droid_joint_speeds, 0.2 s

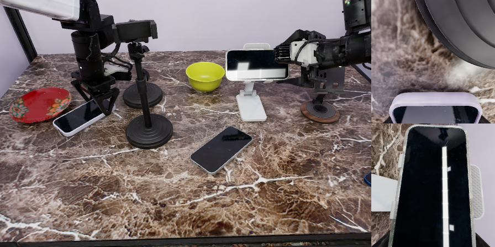R joints 19 93 47 11 -27 -79, 396 -208 128, 58 64 -51, 66 0 75, 76. L joints -20 133 105 -66 -3 23, 403 259 15, -6 6 -100, -68 -73 0, 76. Camera -157 32 435, 75 -1 -66, -2 -100 -1

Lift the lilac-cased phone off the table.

[0.00, -0.01, 0.01, -0.02, 0.00, 0.00, 0.00, 0.00, -0.19, 0.12, -0.28, 0.07, -0.08, 0.35]
